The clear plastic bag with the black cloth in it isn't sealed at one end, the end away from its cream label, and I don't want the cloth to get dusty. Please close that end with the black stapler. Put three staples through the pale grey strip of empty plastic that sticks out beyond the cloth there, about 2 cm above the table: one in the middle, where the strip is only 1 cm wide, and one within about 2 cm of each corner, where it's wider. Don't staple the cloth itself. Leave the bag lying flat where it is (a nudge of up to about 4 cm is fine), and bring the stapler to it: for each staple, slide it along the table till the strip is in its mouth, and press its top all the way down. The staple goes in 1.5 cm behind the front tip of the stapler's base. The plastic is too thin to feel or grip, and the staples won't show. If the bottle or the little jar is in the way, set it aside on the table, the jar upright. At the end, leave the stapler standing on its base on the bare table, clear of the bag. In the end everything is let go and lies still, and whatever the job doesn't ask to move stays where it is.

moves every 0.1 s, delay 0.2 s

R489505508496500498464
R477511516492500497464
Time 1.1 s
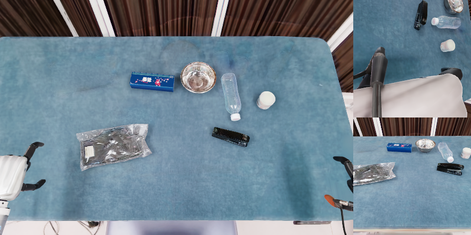C569 R607662270462579549511451587095e617589196 L407671283542581540503454589095e380596211

R470512521491500498486
R483507513494500499500
R482507513494500499500
R478511517492501496500
R468512522491500498500
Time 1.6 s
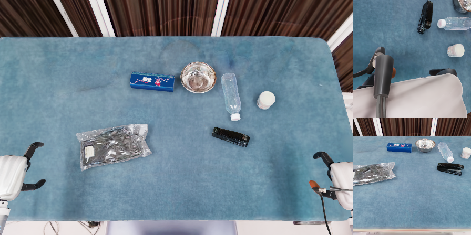C569 R598667276467586540509461592059e617587202 L407671283542581540503454589095e380596211

R481508513494501500500
R482508512494501499500
R478512516492501497500
R467512522491500498500
R480507513494500500500
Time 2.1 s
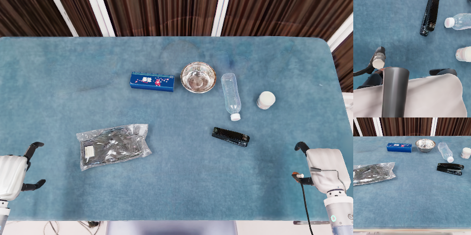C569 R588672284473592529508473596059e615588211 L407671283542581540503454589095e380596211

R479507513494500500500
R478512516492501497500
R466512521491500498500
R479508512494500499500
R480507513494500499500
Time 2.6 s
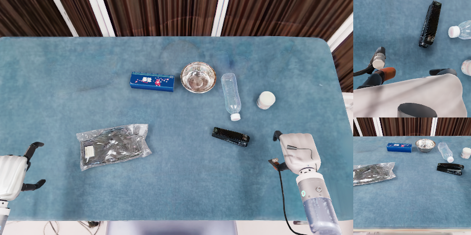C569 R577677292478596516507485599059e610590225 L407671283542581540503454589095e380596211

R478512516492501497500
R469511520492500498500
R479508512494500499500
R484506510495500499500
R486507509495501498500
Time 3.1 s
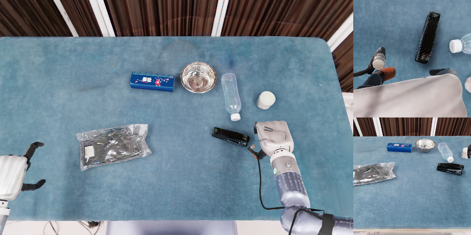C569 R566682300482598504507497600059e600590239 L407671283542581540503454589095e380596211

R483505510496500499500
R486505507496500500500
R490504506497500500500
R491503505498500499500
R492503504498500499500
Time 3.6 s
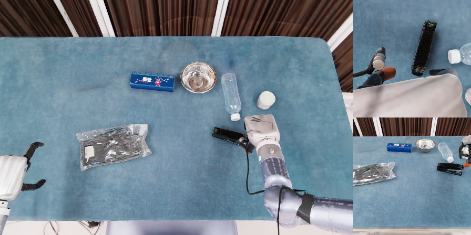C569 R560684304485599497508504600059e592590246 L407671283542581540503454589095e380596211

R492502504
R493502505498500500500
R492503504
R494501503
R497501500
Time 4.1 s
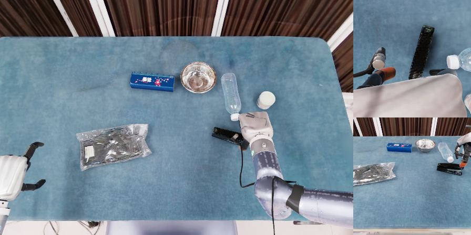C569 R557686306486599494509508599059e588590249 L407671283542581540503454589095e380596211

hold
hold
R500504502498506495500
R500507503497513491500
R497509502497516490500
R499511501497516490500
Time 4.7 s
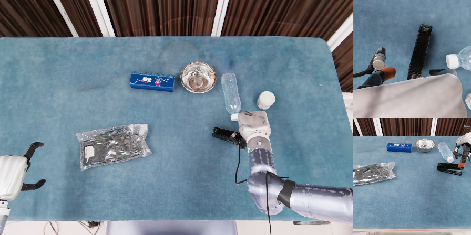C569 R557687307490599492515509598059e584591251 L407671283542581540503454589095e380596211

R500507500499509494500
R498507499500503498500
R501507500
R500508500500501499500
R500508501
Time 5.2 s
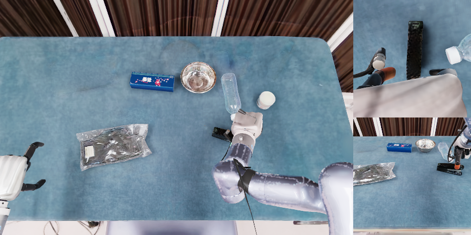C569 R556691308500600491532509594059e570598256 L407671283542581540503454589095e380596211

R500508500499501499500
R500508500
R499505499
R499503499
hold
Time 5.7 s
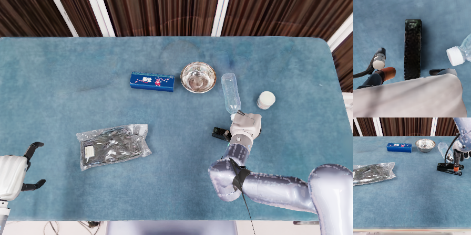C569 R556694308501599490534509594059e568600256 L407671283542581540503454589095e380596211

hold
hold
R500500500500501500460 L500500500500500500464
R500500500500501500460 L500500500500500500464
R499500500500500500465 L500500500500500500485
R499500500500500500478
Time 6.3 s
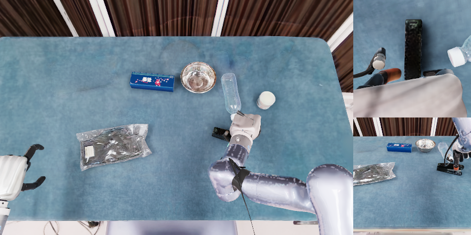C569 R556695308501599490534509594032e568601256 L407671283542581540503454589067e380596211

R499500500500500500478
R499500500500500500478
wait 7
R499492499500492500490
R497484497500484500490
R498485496501481499490
R497492494501481499490
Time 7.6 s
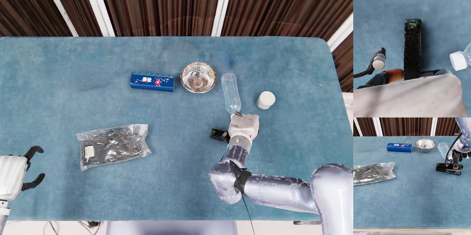C569 R555693307501599489527510596027e570599256 L407671283542581540503454589058e380596211

R493496491500481500490
R493496491500481500490
R492496491500481500490
R492498490500481500490
R491499489500481500490
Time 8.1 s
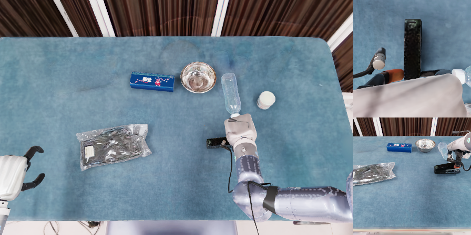C569 R551689304505599491493509599027e580592254 L407671283542581540503454589058e380596211

R491499488500481500490
R489499487500480500490
R489500487500480500490
R489501487500481500490
R490501487500481499490
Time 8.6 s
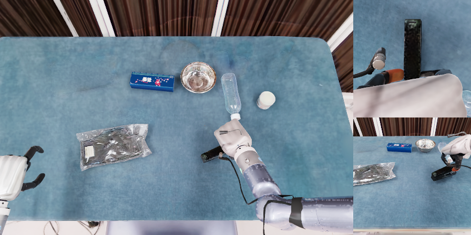C569 R545688299507600493460509591027e587588250 L407671283542581540503454589058e380596211

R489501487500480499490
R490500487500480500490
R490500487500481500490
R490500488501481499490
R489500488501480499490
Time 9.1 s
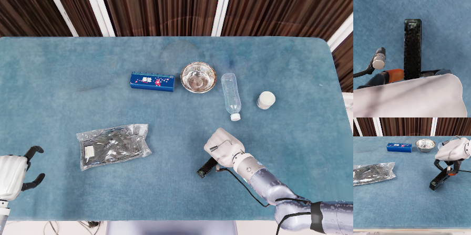C569 R539689293508600496431509572027e594586245 L407671283542581540503454589058e380595211

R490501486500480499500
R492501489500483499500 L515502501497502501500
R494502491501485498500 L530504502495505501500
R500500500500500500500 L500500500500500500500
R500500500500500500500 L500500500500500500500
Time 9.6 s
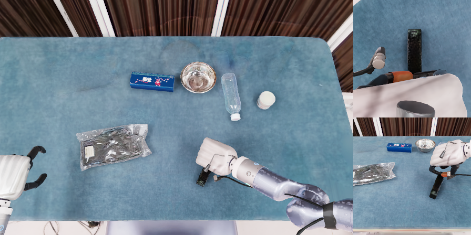C569 R532688288508600498413508548000e599588240 L410671283542583538505456590058e380595211

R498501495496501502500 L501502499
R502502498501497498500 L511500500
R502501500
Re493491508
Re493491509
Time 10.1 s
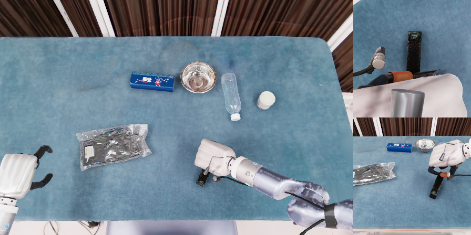C569 R531688288508600499411508546000e601591238 L412672283542583536506457590058e380595212

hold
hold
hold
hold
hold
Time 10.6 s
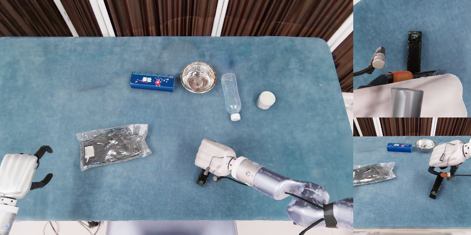C569 R532688287508600498412508546000e600589240 L412672283542583536507457590058e380595212

hold
hold
hold
R499500498500500501540 L515502503496502501500
R498501496500500501540 L529504506493504502500
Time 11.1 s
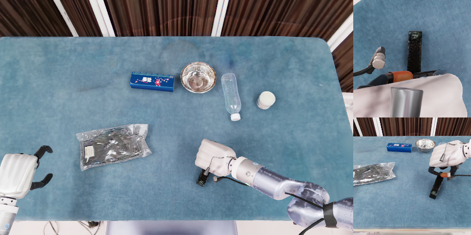C569 R532688287508600498412508546000e599589240 L412672283542583536507457590058e381595213

R498501496500500501540 L538502507492505501500
R498502495500500502525 L536502507492505501500
R498502496500500502515 L538502508491505501500
R499502495500500501506 L536502508492505501500
R499501496 L538501507493505500500
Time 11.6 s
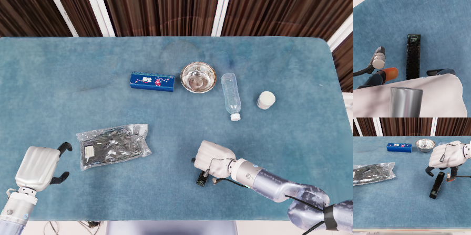C569 R531688286506600499411506546051e600589239 L426674285540589522514470594058e383591221

R498501495 L537502506492505501500
R497502496500501502500 L539502505492506500500
R498508496 L539502504493506500500
R499514497 L539503504494506500500
R499516496 L539503503494506499500
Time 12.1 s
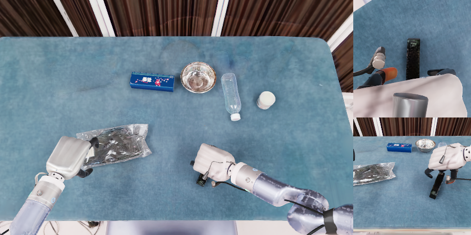C569 R530689284504600499411504546053e600591238 L443676288538592506523484596058e389588233

R499515497 L539503501495507499500
R500516499 L539503500495507499500
R501516500 L538503500495507499500
R500509499 L538502500496507499500
R500503499 L538502499497507499500
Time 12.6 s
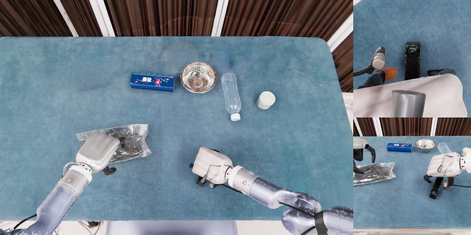C569 R529697284504600499412504547053e599597238 L461678288538592492534494594058e398587243

L536502498497507498500
L523502499498504499500
L517502500498503499500
L517501500498503499500
L518500500499504499500
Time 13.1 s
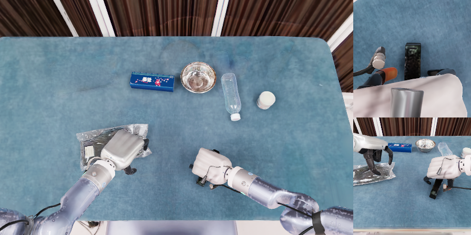C569 R529698283504600499412504547053e599599238 L475679288538591484543498590058e407587250

L516501500499503499500
L513501500
L510501500499502499500
L509500500
L508500500
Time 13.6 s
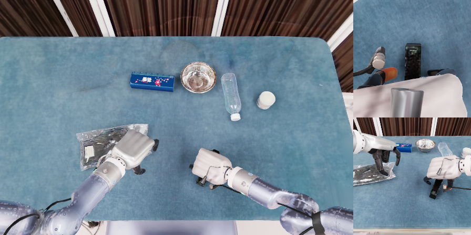C569 R529698283504600499412504547053e599599238 L482680287538590480547500588058e411587252

L509500500500501499500
L509501500
L506500501
L503500500
hold
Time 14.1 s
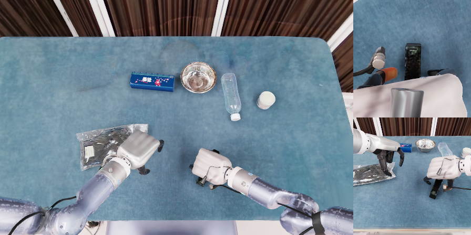C569 R529698283504600499412504547053e599599238 L485680287538590478549500587058e413587253

hold
R500500500500500501460
R500500500500500501460
R501501499500500500467
R501501499500500500479
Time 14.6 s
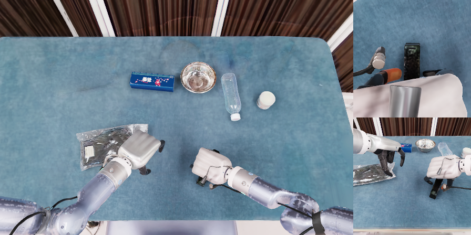C569 R529698284503600499412503547031e599599238 L486680287538590478549500587058e413587253

R501501499500500500479
R500501499500500500479
hold
hold
hold
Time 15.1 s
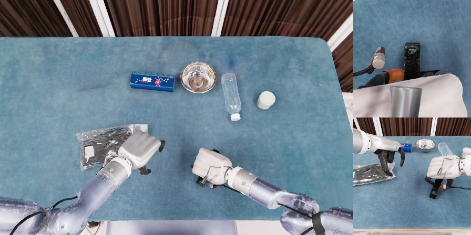C569 R529698284503600500412503547026e599599239 L486680287538590479549500587058e413587253

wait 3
R499499494499492500490
R497497490499485500490
R498498490503478498490
R496498491503478499490
R496498490503479499490
R495498489502479500490
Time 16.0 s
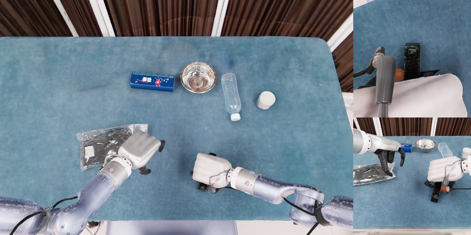C569 R528698280503600498404503529026e594594244 L486680287538590479549500587058e413587253

R493498488501479500490
R493497488501479500490
R493498488501480501490
R493498488501480501490
R493498487500479501490
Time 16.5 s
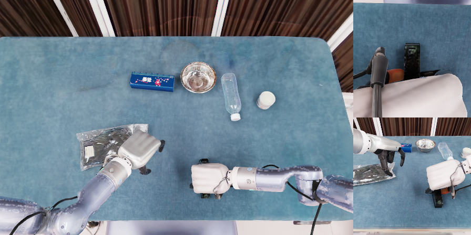C569 R527698275504600500400504496026e584592251 L486680287538590479549500587058e413587253

R493498487500479501490
R494497488500481501490
R495497488500484501490
R495498491500487501490
R495499492500488501490
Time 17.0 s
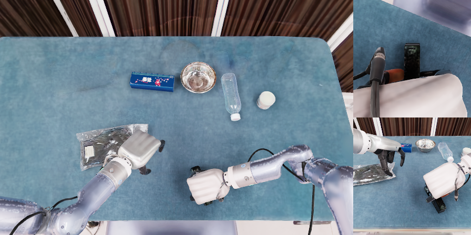C569 R524698270504600502407504464026e576595255 L486680287538590479549500587058e413587253

R495499492500488501490
R496500491499488501490
R497501493499490500490
R498501495500495500490
R499500496
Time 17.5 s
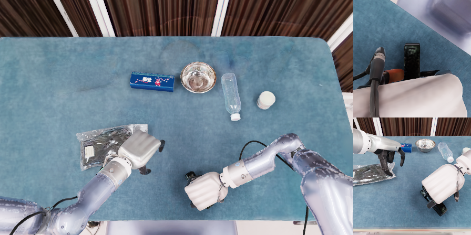C569 R522698267502600502415503447026e570599256 L486680287538590479549500587058e413587253

R500500497
hold
hold
hold
R500500499500499500538
